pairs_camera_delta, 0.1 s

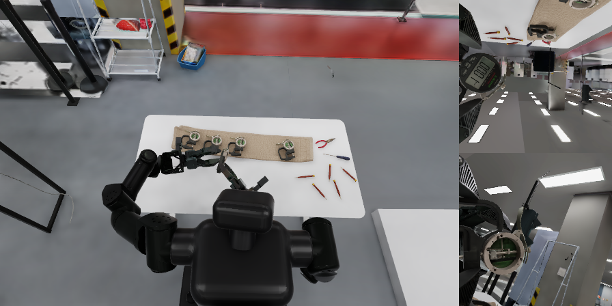R -43 37 1233, -59 -80 12, 14 5 99, 85. L -38 12 1258, 98 -14 12, 3 -56 -83, 68. Camera 1304, 1 -50 -86

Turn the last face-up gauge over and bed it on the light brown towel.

R: position x=+9 y=-2 z=+10 rotation rx=-2.2 ry=+4.0 rz=-2.0 grip=-41 | L: position x=-30 y=-3 z=+3 rotation rx=+1.7 ry=-1.8 rz=+1.1 grip=+1
